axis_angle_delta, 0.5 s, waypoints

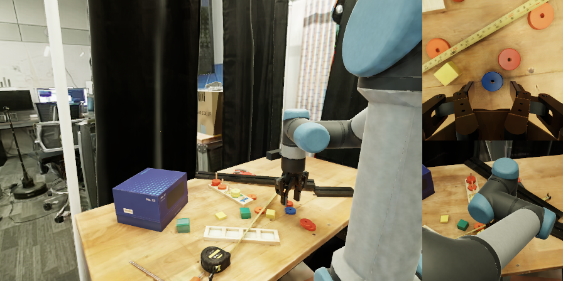R 388 -204 50, 0 -1 -100, -25 -97 1, 51. Camera 52 474 444, 71 -66 -25, -69 -73 -3

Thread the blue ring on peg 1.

position: 0.0 0.0 -2.9; rotation: 0.48 0.64 -0.60 0.3; gripper: 5.1
